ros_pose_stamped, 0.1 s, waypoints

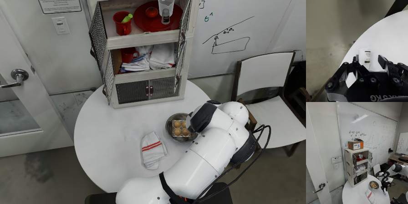R 385 -298 73, -47 10 -87, 19 98 0, 58. Camera -118 18 1389, 56 -5 -83, -9 -100 0
pose: {position: {x: 0.3853, y: -0.2978, z: 0.0729}, orientation: {x: -0.094, y: -0.964, z: -0.027, w: 0.249}}
gripper: {position: 0.0582}

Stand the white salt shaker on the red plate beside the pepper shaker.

pose: {position: {x: 0.3844, y: -0.2984, z: 0.0714}, orientation: {x: -0.099, y: -0.963, z: -0.023, w: 0.250}}
gripper: {position: 0.0585}
